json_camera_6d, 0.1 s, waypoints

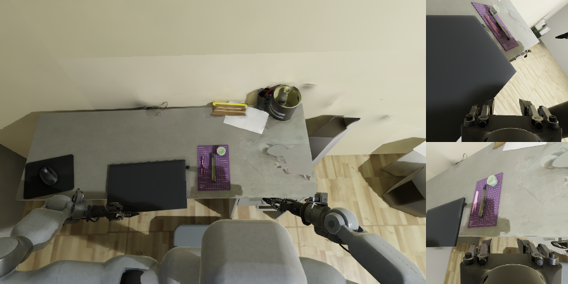R 221 227 1096, -58 -7 81, 81 10 58, 47. L -325 290 1155, 88 12 46, 43 23 -87, 46. Camera 1242, -1 -41 -91
{"right": {"position": [0.221, 0.227, 1.096], "rotation": [0.127, -0.992, -0.001, 0.807, 0.103, 0.582], "gripper": 0.047}, "left": {"position": [-0.325, 0.290, 1.155], "rotation": [0.212, -0.966, -0.147, 0.431, 0.228, -0.873], "gripper": 0.046}}

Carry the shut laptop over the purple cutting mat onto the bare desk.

{"right": {"position": [0.212, 0.230, 1.101], "rotation": [0.157, -0.987, 0.029, 0.796, 0.144, 0.588], "gripper": 0.046}, "left": {"position": [-0.325, 0.293, 1.153], "rotation": [0.182, -0.973, -0.142, 0.427, 0.208, -0.880], "gripper": 0.046}}
